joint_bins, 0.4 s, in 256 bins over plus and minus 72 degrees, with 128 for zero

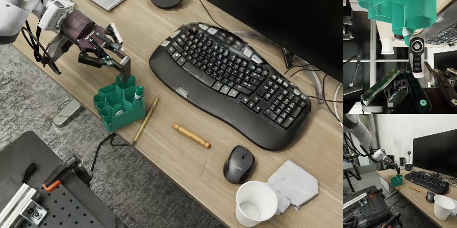R joints 49 51 -11 -83 -49 90 137, 582 209 169, 21 -90 -37, 97 23 -1, 28. Camera 257 -294 873, 37 37 -85, 71 -70 0

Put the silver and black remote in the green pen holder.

128 135 128 133 129 130 130 0
